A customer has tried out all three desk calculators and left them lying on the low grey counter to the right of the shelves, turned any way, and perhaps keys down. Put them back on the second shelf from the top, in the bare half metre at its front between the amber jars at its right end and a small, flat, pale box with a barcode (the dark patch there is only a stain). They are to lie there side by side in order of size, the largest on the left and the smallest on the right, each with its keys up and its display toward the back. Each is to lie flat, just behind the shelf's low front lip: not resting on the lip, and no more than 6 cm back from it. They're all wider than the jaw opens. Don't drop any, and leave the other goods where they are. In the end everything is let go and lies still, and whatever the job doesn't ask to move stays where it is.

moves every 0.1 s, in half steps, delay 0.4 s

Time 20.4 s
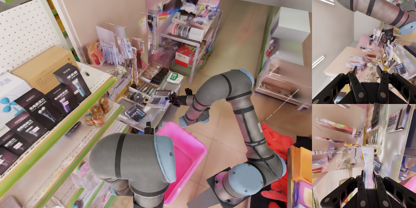C553 R523736441416540537538592488030 L497680356497498600519598502067

R467378385508488512490
R464368374508488512490
R472396401507490510490
R472392398507490510490
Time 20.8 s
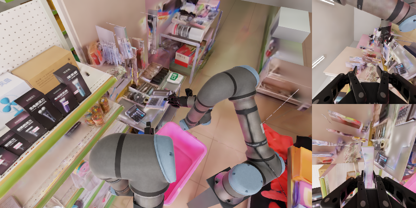C553 R519722429413535535534594492030 L497680356497498600519598502067

R470390396506490511490
R469378387508488512490
R465368375508488512490
R473396402506490511490
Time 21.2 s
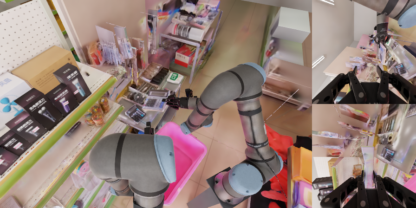C553 R515708415410530532530595496030 L497680356497498600519598502067

R473394399506490511490
R473390396506490511490
R470378385508490512490
R477402408506492511490
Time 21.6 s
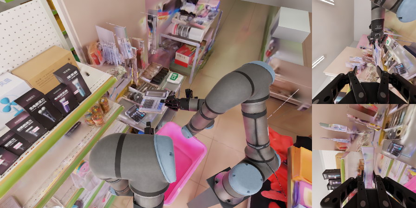C553 R511694402407524528525597500030 L497680356497498600519598502067

R483430433505494507490
R490460461502496504490
R496478480
R498490490
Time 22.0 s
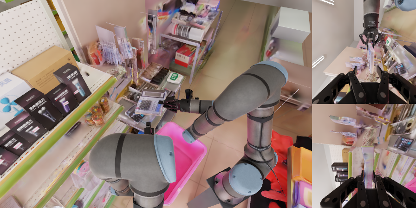C553 R507680389405519524520598503030 L497680356497498600519598502067

R500494494
R500496497
hold
hold
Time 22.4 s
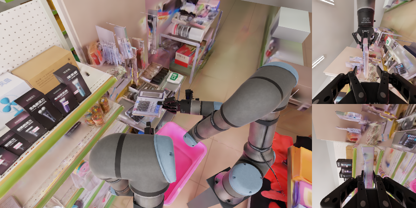C553 R507677385404518523519598504030 L497680356497498600519598502067

hold
hold
hold
L500498511500500500489
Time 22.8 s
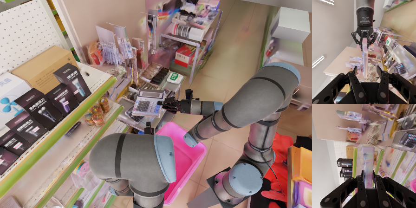C553 R507676385404517523519598504030 L497680356497498600519598502067

L500498524500500500489
L500496535501500501489
L499494543
L499494545
L498494544
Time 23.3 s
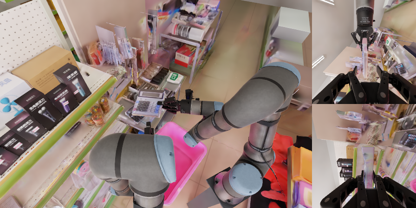C553 R507676385404518523519598504030 L497680357497499600519598502064

L499494540
L499494537500498500492
L499494534500498500492
L498494531500498500492
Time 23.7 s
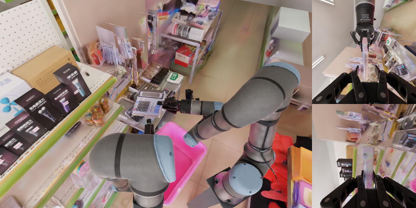C553 R507676385404518523519598504030 L497679362497498600518598502056

L500494527
L500496524
L499496521
L501496520
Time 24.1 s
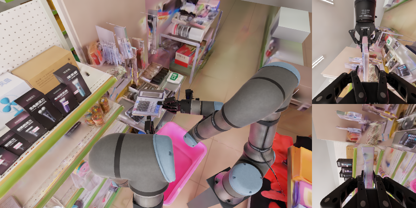C553 R507676385404518523519598504030 L497679366497498600518598502052

L499496518
L501496517
L499496516
L498498514
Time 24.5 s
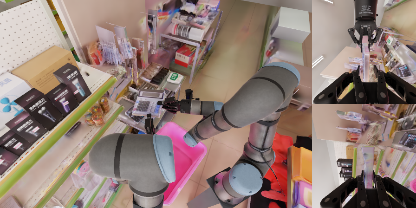C553 R507676385404518523519598504030 L497679369497498600518598502048

L499498513
L498498511
L499498510
L499498510
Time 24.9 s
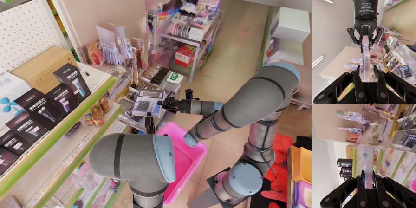C553 R507676385404518523519598504030 L497679371497498600518598502048

L499498510
L499498510
L499498510
L499498510
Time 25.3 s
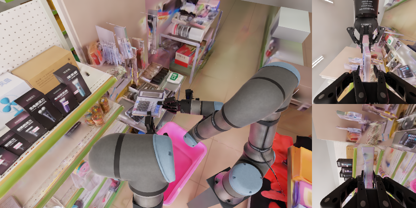C553 R507676385404518523519598504030 L497678372497498600518598502048

L499498510
L499500510
L499500507
L500500506499500501490
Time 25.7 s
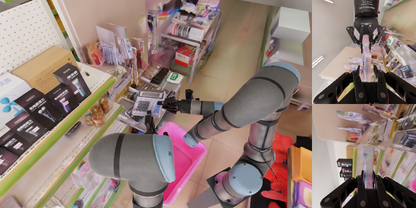C553 R507676385404518523519598504030 L497678373497498600518598502048

L499500504499500501490
L499500501499500501460
L499498501500500500460
L499496499500500500460
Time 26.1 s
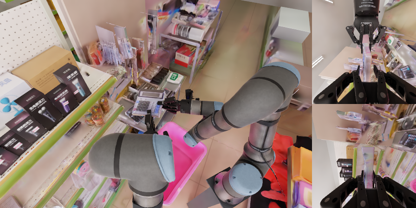C553 R507676385404518523519598504030 L497678374497498600518598502048

L499496499500500500462
L500498497500500500473
L500498497500500500476
L500498497501500499476
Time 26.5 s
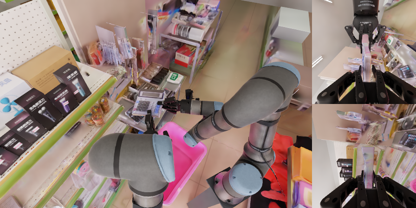C553 R507676385404518523519598504030 L497679374497499600518598502028

L500500500501500499477
hold
hold
hold
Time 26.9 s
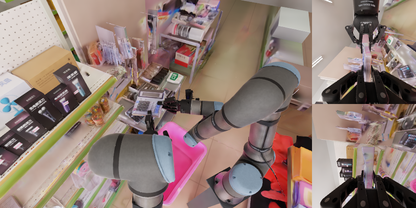C553 R507676385404517523519598504030 L497678374497499600518598502024

hold
R500502500500502500535
R500502500500502500535
R500502500500500500535
R500500500500500500535
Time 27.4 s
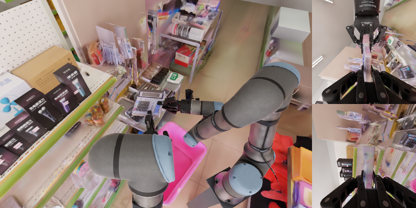C553 R507676385404517523519598504030 L497678374497498600518598502023

R500500500500500500528
R500500500500500500513
hold
hold
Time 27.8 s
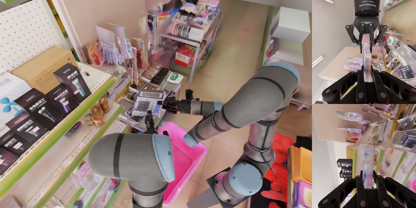C553 R507676385404517524519598504052 L497678374497498600518598502023

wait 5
R511498497
R522496493
R534494490
R542492490
R546490488
R548490490
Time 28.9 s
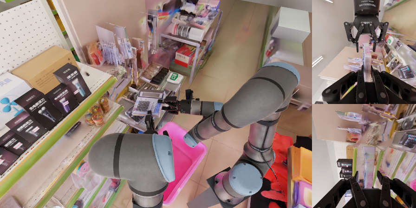C553 R507676385404518524519598504065 L497678374497499600518598502023

R538492491
R551474492500500500510
R565456495500500500510
R565436500500500500523
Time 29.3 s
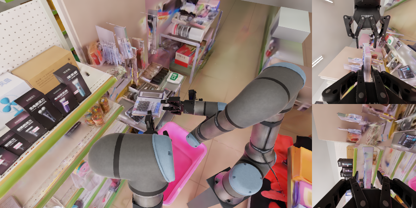C553 R512675384404518524519598504065 L497678374497499600518598502023

R561420507501500501523
R543434507501500501515
R527452506501500501513
R516470504
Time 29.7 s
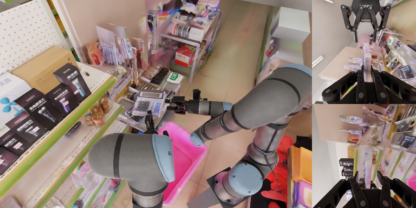C553 R518672383404518524519598504073 L497678374497499600518598502023

R509484502
R504492501
R501496501
hold
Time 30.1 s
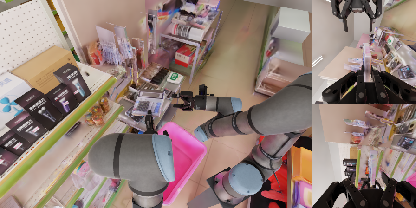C553 R523665384404517524519598504088 L497678374497499600518598502023

hold
hold
hold
L476502500499494501490
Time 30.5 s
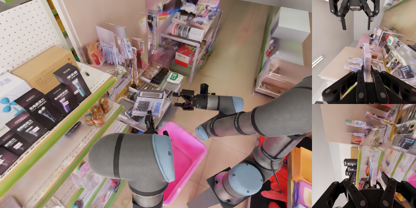C553 R524664384404517524518598504088 L497678374497499600518598502023

L411510499497478503490
L314522492493454505490
L207534469489426509490
L241532468490434507490
L176540429486416509490
L255530438489436506490
